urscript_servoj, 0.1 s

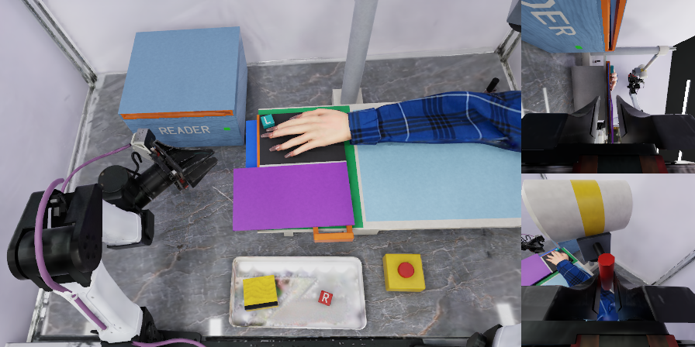R joints -32 104 97 7 -77 0, 467 -395 376, 70 71 1, 71 -70 1, 20. L joints 9 109 28 82 54 -90, 370 204 138, 71 -70 0, -1 0 100, 31. Camera -4 4 835, 43 11 -89, 6 -99 -10
servoj([-0.5519, 1.8139, 1.6994, 0.1182, -1.3406, -0.0009]) # right
rq_move(191) # right
servoj([0.1594, 1.8968, 0.4870, 1.4231, 0.9346, -1.5658]) # left
rq_move(156) # left

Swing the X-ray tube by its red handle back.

servoj([-0.5404, 1.8832, 1.7761, 0.1117, -1.2769, -0.0028]) # right
rq_move(199) # right
rq_move(155) # left
